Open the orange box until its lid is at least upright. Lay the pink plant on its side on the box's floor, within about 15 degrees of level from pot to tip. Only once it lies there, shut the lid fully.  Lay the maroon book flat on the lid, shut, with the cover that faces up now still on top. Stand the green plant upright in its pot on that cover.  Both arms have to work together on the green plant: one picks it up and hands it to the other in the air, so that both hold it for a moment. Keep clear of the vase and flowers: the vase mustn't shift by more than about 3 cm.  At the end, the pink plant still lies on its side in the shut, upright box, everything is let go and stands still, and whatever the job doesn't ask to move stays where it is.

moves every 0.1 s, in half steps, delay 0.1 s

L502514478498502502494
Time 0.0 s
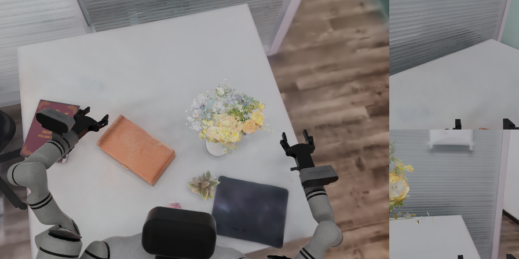C570 R589758337489526596599497512064e564751221 L430760356534558575591499459065e417749258

L504526454496506502494
L507538439494506502486
L505538437494506502489
L507540435492508503493e489500431
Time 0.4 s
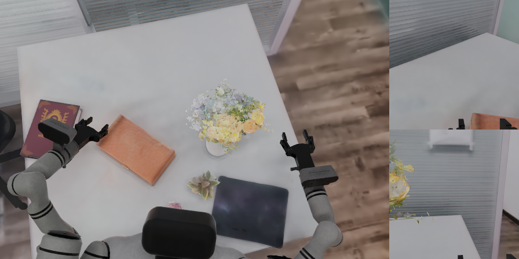C570 R589758337489526596599497512064e564751221 L431766345535560572589500455050e418750250

L505540433492506503488e484496425
L497538434494504504489
L499538436494506502494
L503522462
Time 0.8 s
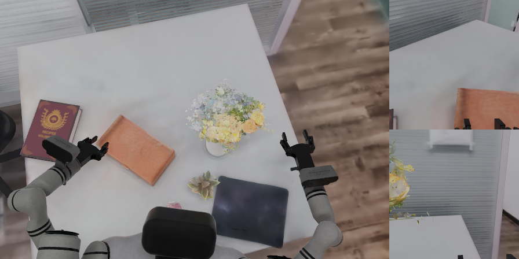C570 R589758337489526596599497512064e564751221 L432773332538564567587501450039e418750238

L503522462496502500489e490488451
L508530447496506502489e493482432
L499540434494506504493
L497522462
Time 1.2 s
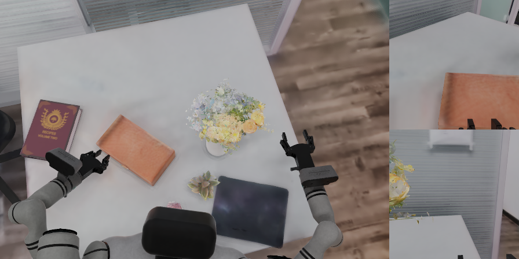C570 R589758337489526596599497512064e564751221 L433778324539566564585500447029e418748228

L501518466496502500486e495482458
L505522459496504502486e490476451
L499526456494502504491
L499520466496502502500
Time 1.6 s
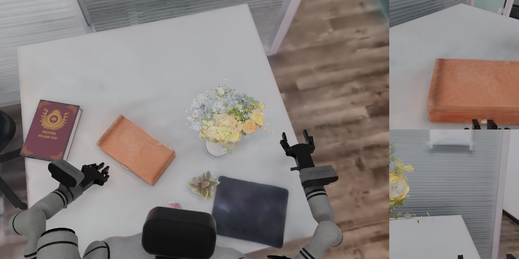C570 R589758337489526596599497512064e564751221 L434784315540569560583500445016e418744219

L500514474
L501508484e484480473
L501508488498502500500e476476474
L497510484
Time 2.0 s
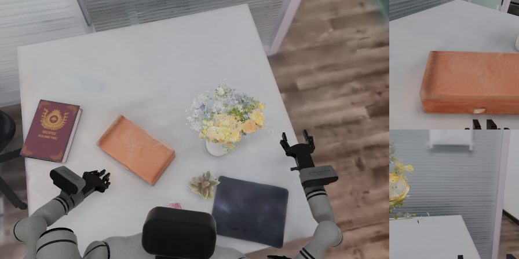C570 R589758337489526596599497512064e564751221 L435786311541570559583500444015e419742214

L497508486
L499506488
L501508488500500500500e486482481
L503508488498502500500e482480481
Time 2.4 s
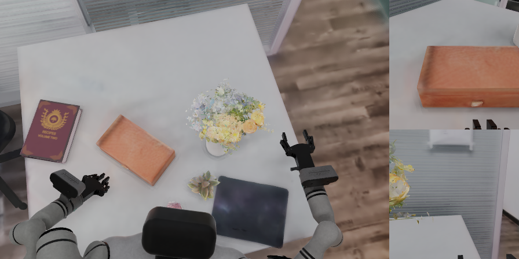C570 R589758337489526596599497512064e564751221 L435787308541570559582500443015e417740211

L495508488
L498502496
hold
hold
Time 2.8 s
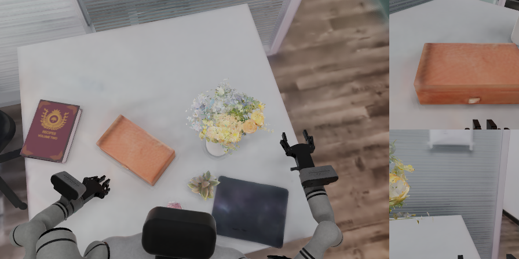C570 R589758337489526596599497512064e564751221 L434788307541571558582500442015e415737209

hold
L500500500518532527500
L500500500538564553500
L498500498541570559500
L498502498541570557500
L498500500541572559500
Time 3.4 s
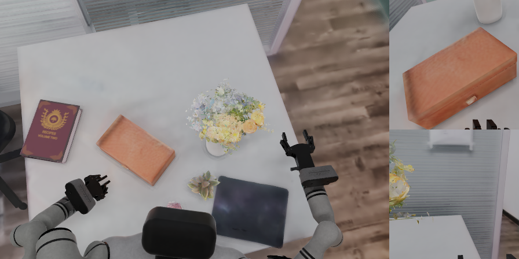C570 R589758337489526596599497512064e564751221 L435788307541570558541543419015e413735208

L496500498541570557500
L498500498541570559500
L498502498541570559500
L498500500523540532500
